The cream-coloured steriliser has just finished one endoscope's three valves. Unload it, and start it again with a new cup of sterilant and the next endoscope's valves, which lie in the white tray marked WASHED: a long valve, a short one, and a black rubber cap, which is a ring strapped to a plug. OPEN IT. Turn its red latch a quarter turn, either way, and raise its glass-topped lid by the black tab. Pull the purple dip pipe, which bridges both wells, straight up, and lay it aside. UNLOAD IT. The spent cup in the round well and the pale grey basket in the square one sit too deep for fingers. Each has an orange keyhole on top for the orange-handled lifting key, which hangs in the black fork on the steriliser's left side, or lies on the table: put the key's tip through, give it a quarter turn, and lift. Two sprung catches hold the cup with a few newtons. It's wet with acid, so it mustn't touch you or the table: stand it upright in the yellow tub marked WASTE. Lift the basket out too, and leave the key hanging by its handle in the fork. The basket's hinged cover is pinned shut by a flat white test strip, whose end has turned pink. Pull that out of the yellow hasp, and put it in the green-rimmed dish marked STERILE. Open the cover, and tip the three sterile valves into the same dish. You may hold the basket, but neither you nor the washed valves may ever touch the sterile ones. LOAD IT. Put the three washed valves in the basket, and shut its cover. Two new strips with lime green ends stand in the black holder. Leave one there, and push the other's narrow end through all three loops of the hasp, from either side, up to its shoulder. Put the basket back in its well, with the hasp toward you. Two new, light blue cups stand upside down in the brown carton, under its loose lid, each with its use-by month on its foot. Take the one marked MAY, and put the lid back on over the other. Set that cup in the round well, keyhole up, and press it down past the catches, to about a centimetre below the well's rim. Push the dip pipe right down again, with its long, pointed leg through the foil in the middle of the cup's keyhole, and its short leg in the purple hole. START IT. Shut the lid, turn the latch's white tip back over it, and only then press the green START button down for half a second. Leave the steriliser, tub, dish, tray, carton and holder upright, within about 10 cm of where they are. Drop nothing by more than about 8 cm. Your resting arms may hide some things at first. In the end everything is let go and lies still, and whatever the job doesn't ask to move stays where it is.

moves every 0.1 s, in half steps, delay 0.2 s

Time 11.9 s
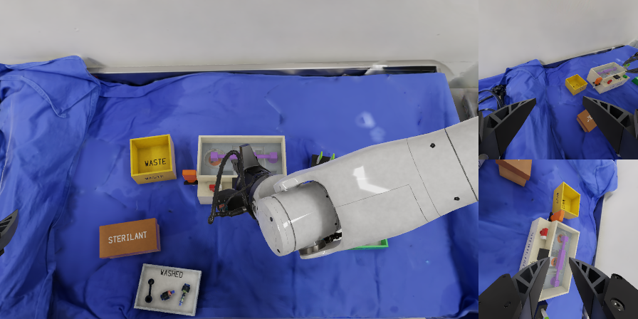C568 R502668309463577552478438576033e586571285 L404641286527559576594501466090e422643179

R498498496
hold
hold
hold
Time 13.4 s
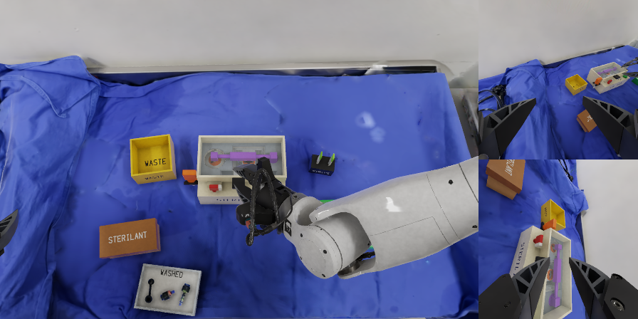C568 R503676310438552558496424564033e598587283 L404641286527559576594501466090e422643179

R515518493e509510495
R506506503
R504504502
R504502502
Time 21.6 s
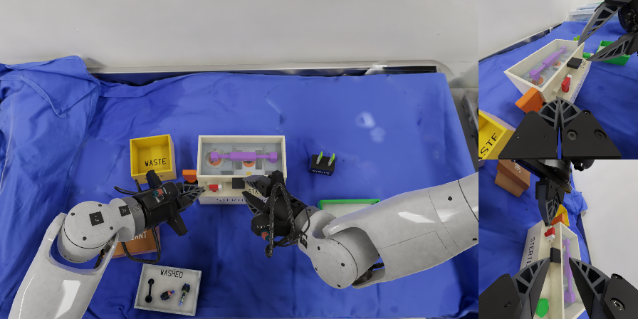C568 R506683309436550559499423564033e600593283 L482692308566558547554508416000e415651200

R479514514
R479514514
R485496511
R491478505496498500500
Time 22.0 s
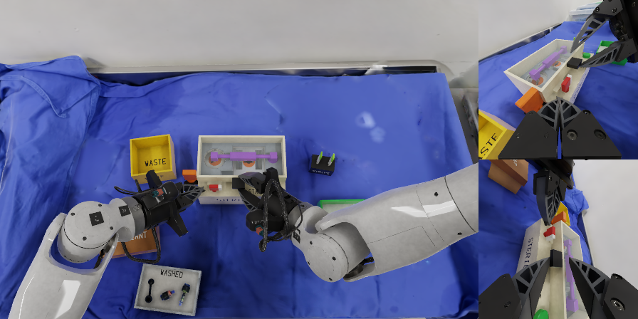C568 R503686312436549559500423564033e598594284 L482692308566558547554508416000e415651200

R493456511494498501500
R492442519492500503500
R493436529492500503500
R493434535494500503500
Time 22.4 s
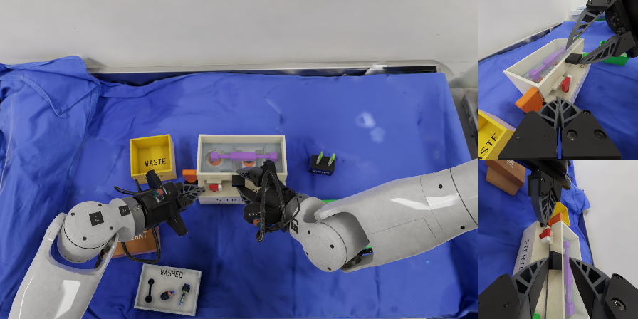C568 R503681314437554555498427569034e599589283 L482692308566558547554508416000e415651200

R494438542494500501500
R494444544494500501500
R495448552494500503500
R497452556494500503500
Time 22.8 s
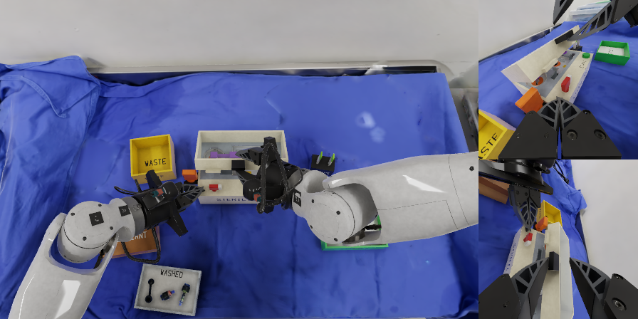C568 R502671320436558551498433574035e602581280 L482692308566558548554508416000e415651200

R497462550496502502500
R498474542
R499482534498500500500
R499482532496500500500
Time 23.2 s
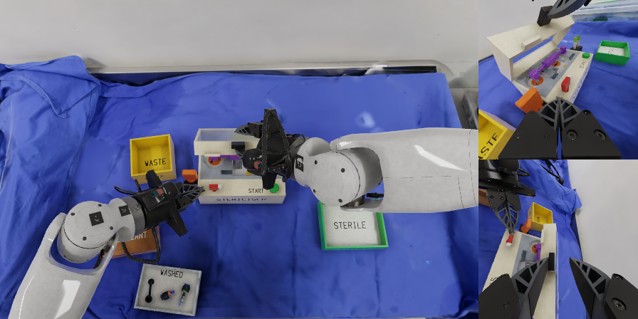C568 R502664329436560548499437577035e602576278 L482692308566558548554508416000e415651200

R498484526
R498488526500500502500
R497490528496500502500
R497488534
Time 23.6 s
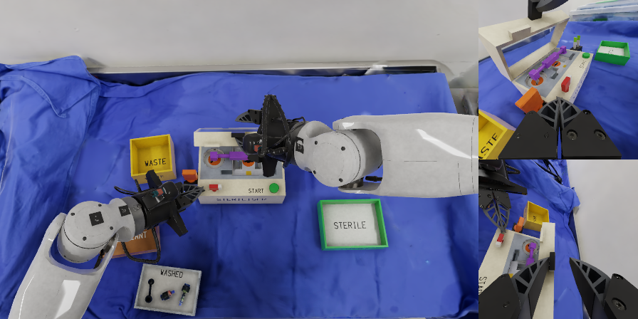C568 R502663334436562546499440580035e601575278 L482692308566558548554508416000e415651200

R497488536496500500500
R498490524
R498492524
R497494528498500502500
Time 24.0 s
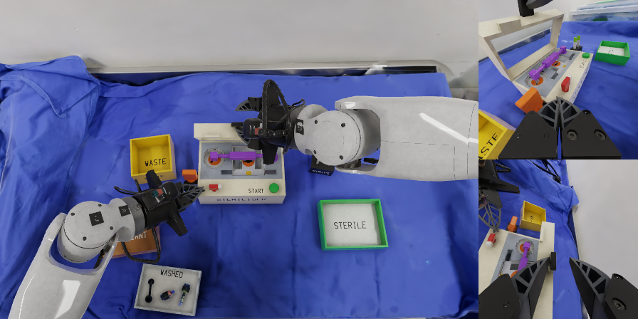C568 R502662338436563544499442582035e600575279 L481692308566558548554508416000e415651200

R497496534496500502500
R497496536496500500500
R498496524
R498498522498500502500
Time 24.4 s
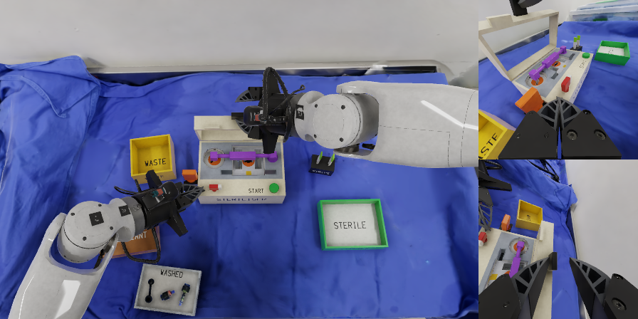C568 R502661344436565542498445583035e598575280 L481692308566558548554508416000e415651200

R496502526496500502500
R497504532496502500500
R497504532496500500500
R496502520
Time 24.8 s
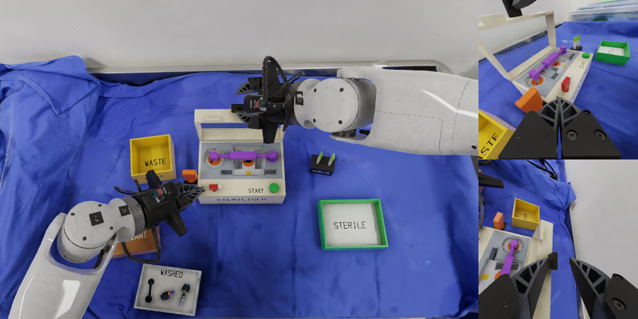C568 R502662348436566540499447585035e596575282 L481692308566558548554508416000e415651200

R496504520498500502500
R496508524496500502500
R497510530494500499500
R496506520
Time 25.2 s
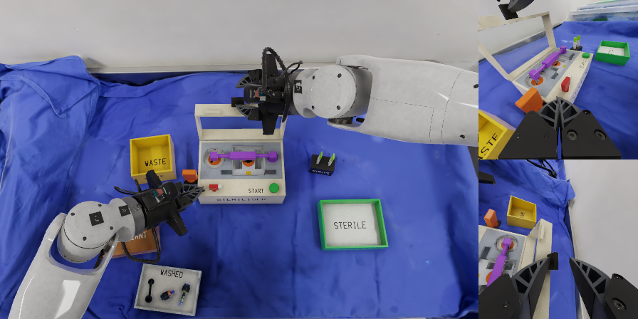C568 R502663353436566538499449586035e593577284 L481692308566558548554508416000e415651200

R496506518498500500500
R496508520496500502500
R496506516
R497502510
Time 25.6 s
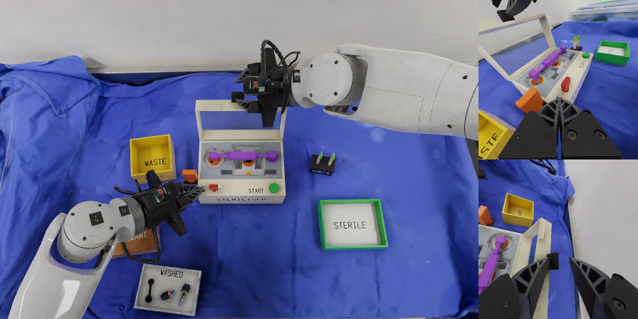C568 R502665357436568536499452588035e591578285 L481692308566558548554508416000e415651200

R496490502
R496478498
R496454496502500500500
R495442491
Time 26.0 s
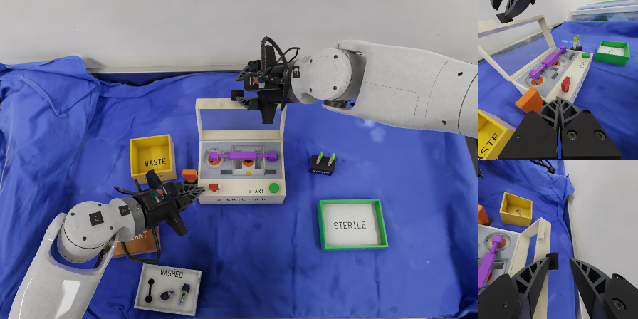C568 R502664358436568536499452588035e591578285 L481692308566558548554508416000e415651200

R492440479502498502476
R493446469502498502476
R493460471500500500477
R492470479500500500488
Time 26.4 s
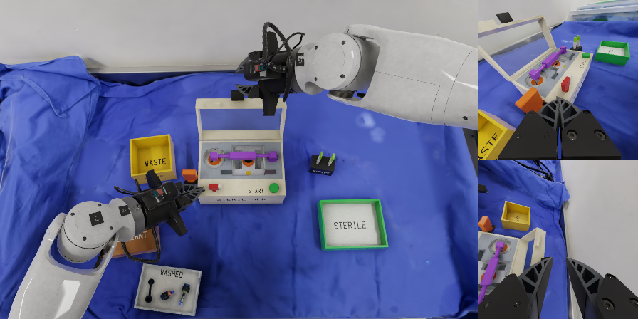C568 R502653355436567537499451587012e593573282 L481692308566558548554508416000e415651200

R493486485
R497496492
R497500494
R496500496
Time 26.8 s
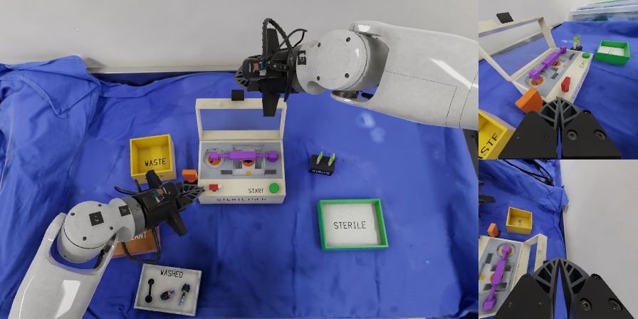C568 R502649353436567538500451587000e595570280 L481692308566558548554508416000e415651200

R496500496
R496500496
R496500496
hold
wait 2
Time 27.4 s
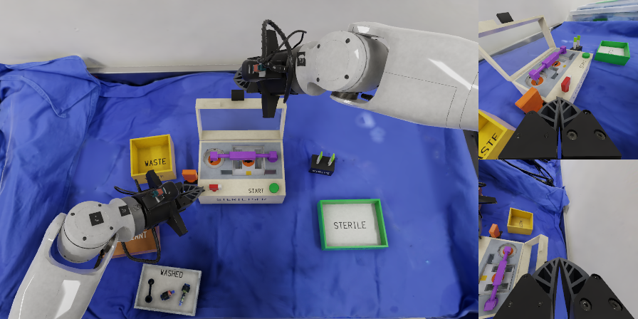C568 R501649352436567537499451587000e595572281 L481692308566558548554508416000e415651200

R499516494e502510502
R498558476498502500500e509534509
R497610445e521566514
R492640413494504501500e529594513
R487642388495506506500e534608503
R484622374499504508500e535612491
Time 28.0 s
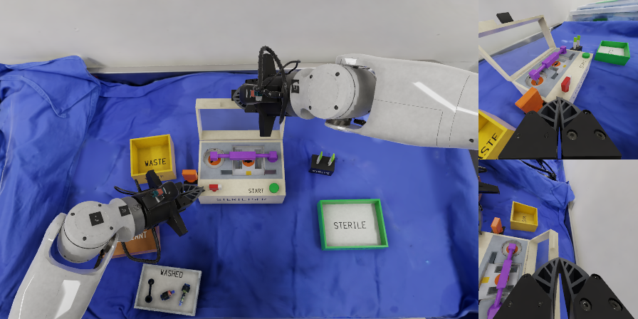C568 R501667344437567539502451587000e598582281 L481692308566558548554508416000e415651200

R484592374501506510500e536606479
R487558388503508512500e531592473
R491532411503506510500e525570472
R495516443501504508500e516542479
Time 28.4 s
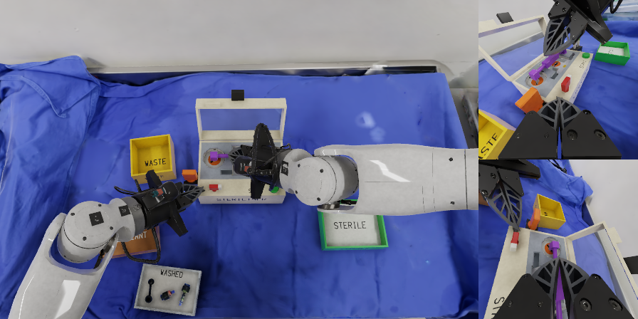C568 R498686321435562545509448585000e604601280 L481692308566558548554508416000e415651200

R496506476e507516491
R499502494
hold
hold
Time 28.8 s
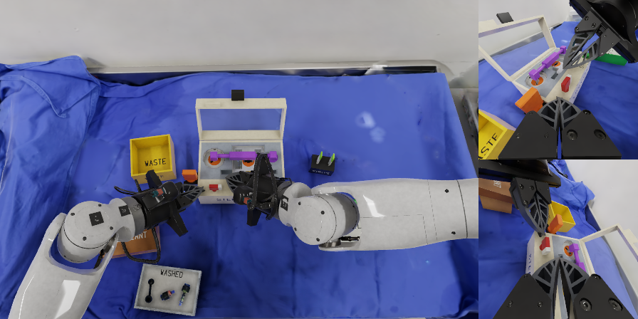C568 R497687315434559547512448584000e607608277 L481692308566558548554508416000e415651200

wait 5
R500504500
R500508500
R502510502
R502510504
R502512504
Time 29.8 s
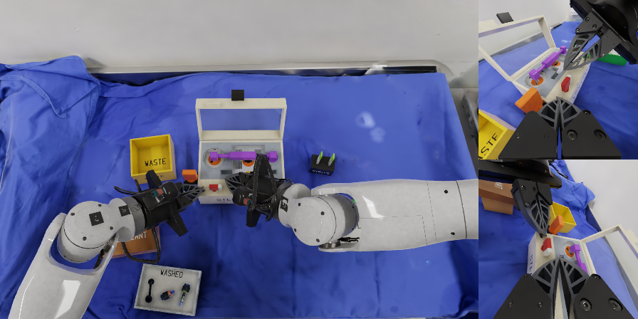C568 R497688314433559546513448585000e607609277 L481692308566558548554508416000e415651200

R502512502
R504512502500498498500
R504510504
R503510506
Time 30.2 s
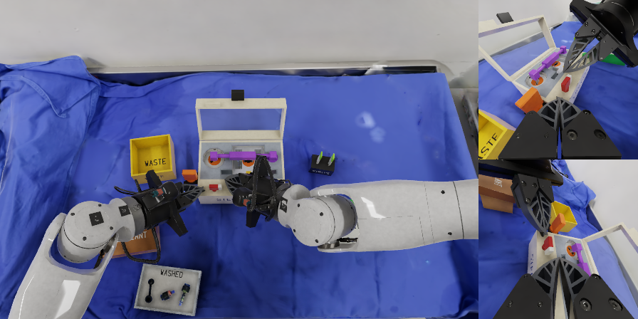C568 R497690314433559546512448585000e606610277 L481692308566558548554508416000e415651200

R502510504
R502510502
R502510504
R502510504
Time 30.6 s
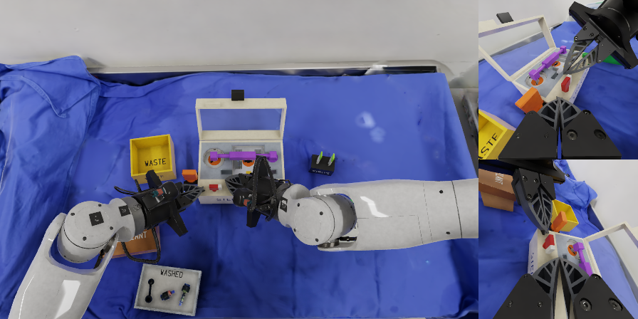C568 R497691314433559545512448585000e606610277 L481692308566558548554508416000e415651200

R502508504
R504504502
R504504504
R504504504
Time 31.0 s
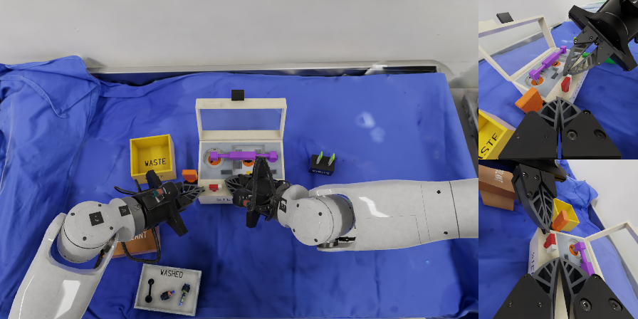C568 R496692314433559545512448585000e606610278 L481692308566558548554508416000e415651200

R504504504
R504504502
R504504502
R502504500
R502504500 L500492498
R502502500 L500480498
R502502500 L500452498500500500514
R502504500 L502430500502500500511
R502504500 L504422502504502500524
L504422502504502498516
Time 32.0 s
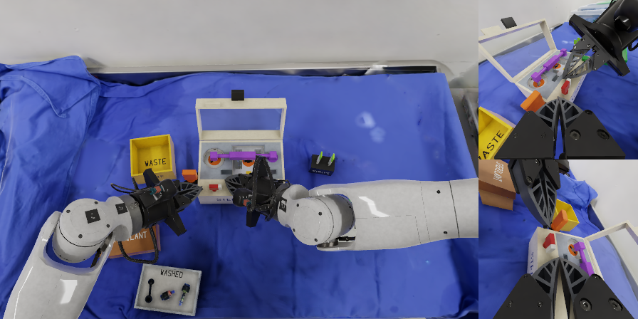C568 R496692314433559546512448584000e605610278 L481685307565560547555507417011e414650201

R502502500 L502438504504502498516
R502502500 L502454502502502500508
R502502500 L502474500502502500505
R502504500 L504484502
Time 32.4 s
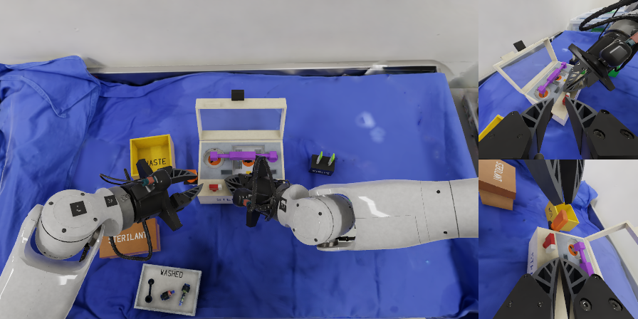C568 R496692314433559546512448584000e605610278 L481674307565560547554506416033e412649202

R502504500 L504492500
R502502500 L504494498
R504502500 L504494498
R504502500 L504494498
R502504500 L504496500
L502496500
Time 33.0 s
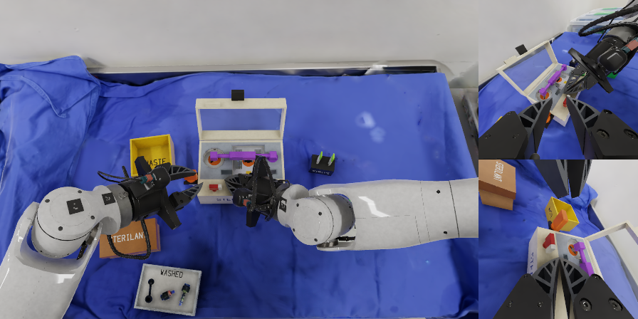C568 R496692314433559545512448584000e605610278 L481673308566559547554508416034e412649203

hold
L504496502e502502502
L509490509502500498500e503506508
L520478518507500495500e506510517
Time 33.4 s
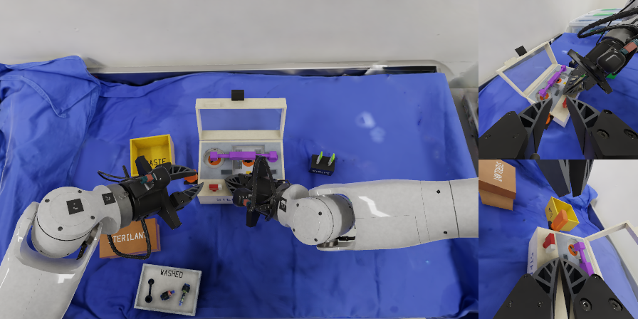C568 R496692314433559545512448584000e605610278 L481672308566559547554508416034e412649204

L529464529511502491500e509516529
L541450538513504489500e512520541
L550436545517504490500e515522554
L560422546519506488500e518522562
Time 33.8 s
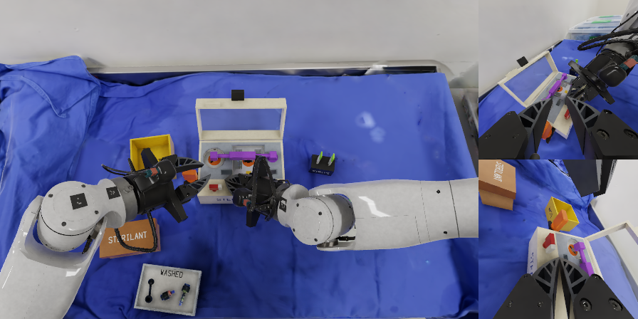C568 R496692314433559545512448584000e605610278 L487666313570552549552510415034e413652209

L568410547521510486500e519520572
L576398546526512484500e522516583
L584384542528514485500e523510591
L591374533530516485500e527504599
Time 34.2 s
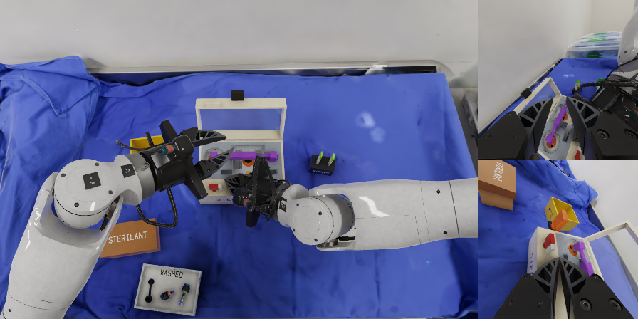C568 R496692314433559545512448584000e605610278 L501648321577538551548518414034e417655223

L594366521531516487500e528494605
L600362508531520489500e529482611
L605358494533522491500e531470616
L606358480535522493500e533458618
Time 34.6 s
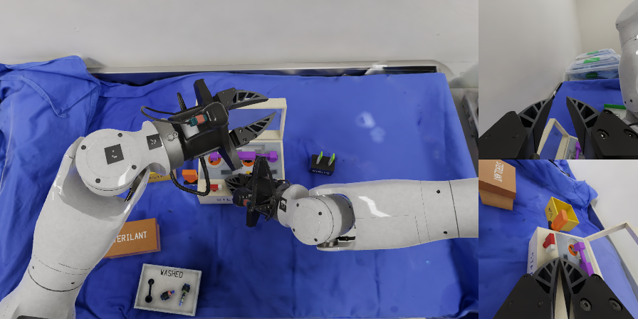C568 R496692314433559545512448584000e605610278 L520623325586520547540531414034e422654243

L608364460534524497500e533444614
L608372446536526501500e536432610
L605384436536526503500e536420604
L602398425536524505500e535410594
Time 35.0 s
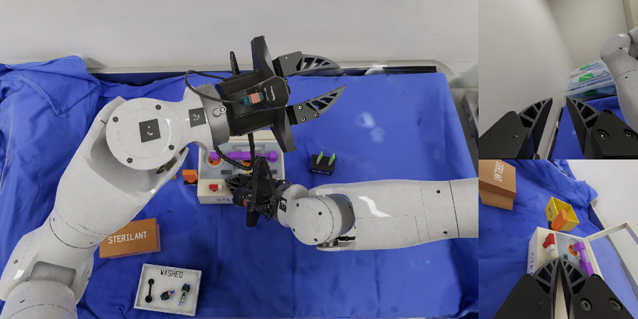C568 R496692314433559545512448584000e605610278 L542597318593508535526550418034e429644265

L596414419535522509500e534400584
L591432412537520512500e535394574
L585448414537518514500e534390562
L578466417534516517500e535388550
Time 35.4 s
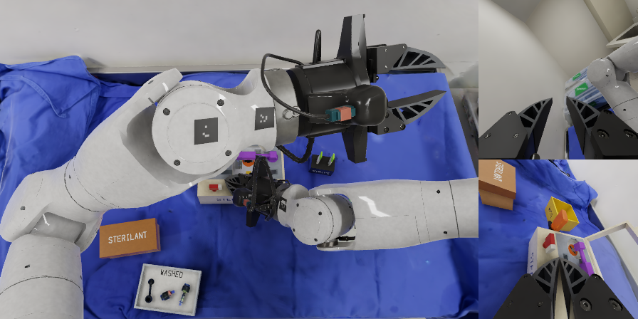C568 R496692314433559545512448584000e605610278 L561580302598507521511570429034e435626281

L570480424532514517500e535388537
L561492432531510517500e532392525
L552502441531508517500e529398517
L545510450529506517500e527406509
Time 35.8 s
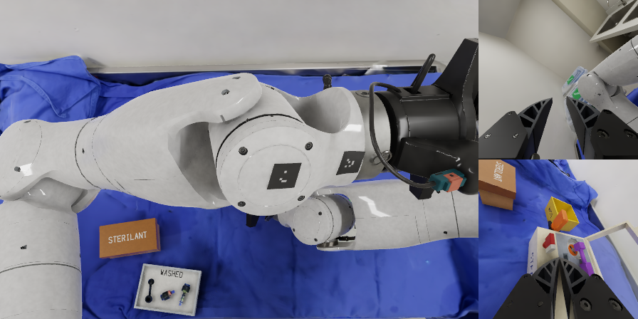C568 R496692314433559545512448584000e605610278 L575576287598514513495584446034e442605290

L538514461527504517500e526414502
L531516471523504514500e522426498
L524514478519502512500e519438494
L519512486515500509500e517450494
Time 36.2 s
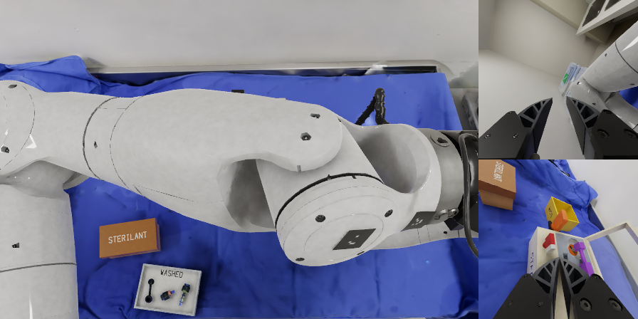C568 R496692314433559545512448584000e605610278 L583579278596523513483591462034e446588291

L513508491511500507500e513462495
L508506497508500505500e506478497
L504502500e504490498
hold
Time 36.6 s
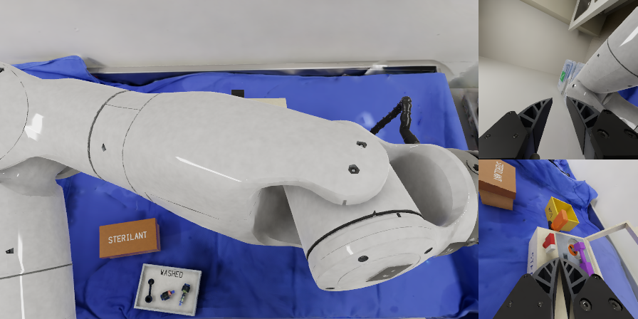C568 R496692314433559545512448584000e605610278 L586581276595527514478593469034e449580290

hold
hold
hold
hold
hold
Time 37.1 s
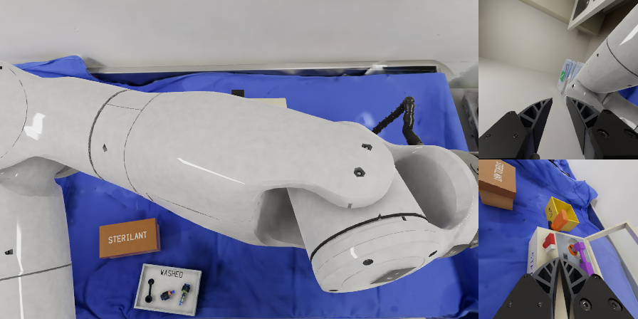C568 R496692314433559545512448584000e605610278 L586581276595527514478593470034e449580290

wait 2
L499514508498498504500e500500500
L493550531495492514500e496496498
L478602562487484531500e490488495
L455644594480474544500e485482492
L426670617475466552500e481478490
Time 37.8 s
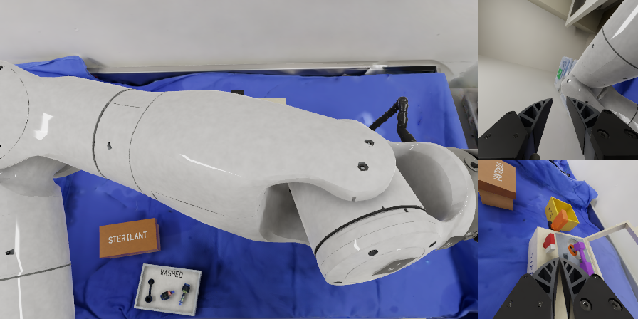C568 R496692314433559545512448584000e605610278 L584592282591538518470588465034e448578289

L391686628470460557500e477474488
L353684630466454561500e473470485
L319670623464448559500e471470483
L295646609463442555500e470470481
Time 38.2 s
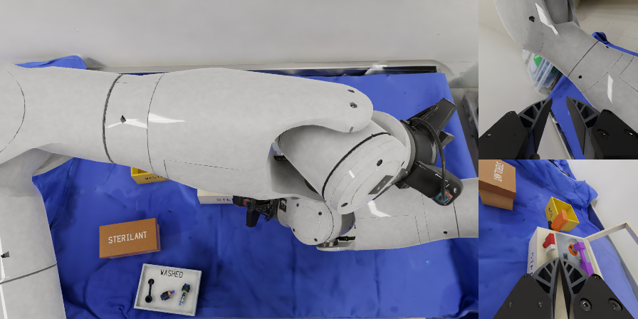C568 R496692314433559545512448584000e605610278 L563630306560575526452560437034e444574287

L283620588461440550500e470470481
L287590566464440543500e472472479
L301564547467444533500e472476479
L326542529471448525500e474478481
